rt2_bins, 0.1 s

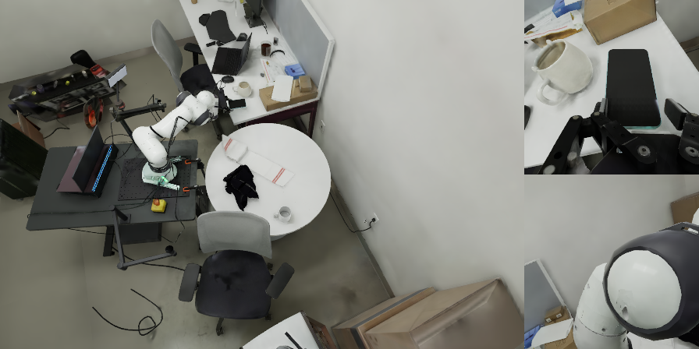R 433 637 71, 72 34 -60, 14 -93 -35, 78. Camera 574 -957 1971, 3 45 -89, 100 -6 0

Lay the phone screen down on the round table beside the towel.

0 139 115 133 151 137 103 144
